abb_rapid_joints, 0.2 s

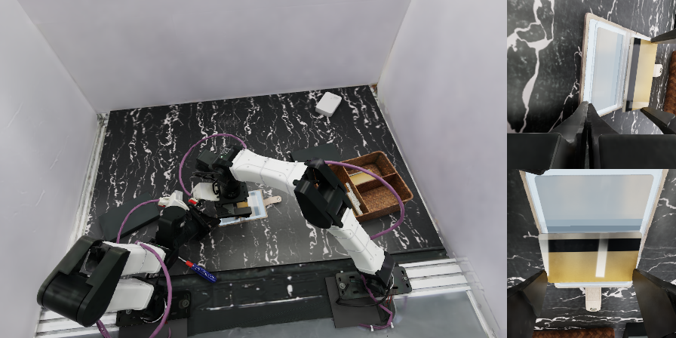R joints 54 132 113 -67 -4 -43, 274 40 42, -2 8 -100, 99 11 -1, 85. L joints -27 78 6 39 8 -60, 236 129 17, 68 -49 -54, 16 -62 77, 0. Camera -143 26 891, 54 -4 -84, -10 -99 -2
T_ROB_R: MoveAbsJ [53.5,132.2,112.7,-67.2,-3.8,-42.8], vmax, fine, tool0;
T_ROB_R: g_MoveTo 85.0;
T_ROB_L: MoveAbsJ [-26.6,78.1,6.3,38.9,7.6,-59.6], vmax, fine, tool0;
T_ROB_L: g_MoveTo 0.0;

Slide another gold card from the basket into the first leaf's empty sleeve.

T_ROB_R: g_MoveTo 80.8;
T_ROB_L: MoveAbsJ [-31.7,78.0,4.9,36.8,-3.1,-72.3], vmax, fine, tool0;
